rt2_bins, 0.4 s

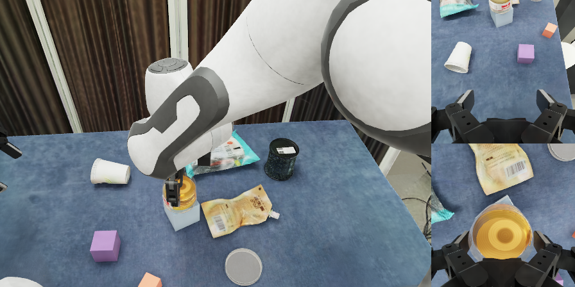R 435 51 114, 0 0 -100, -100 9 0, 85. L 397 384 222, 4 -50 -86, -100 -8 0, 85. Camera -57 -3 722, 73 -5 -68, -4 -100 3

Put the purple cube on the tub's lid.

0 128 128 158 128 128 128 0 129 128 128 128 128 128 0
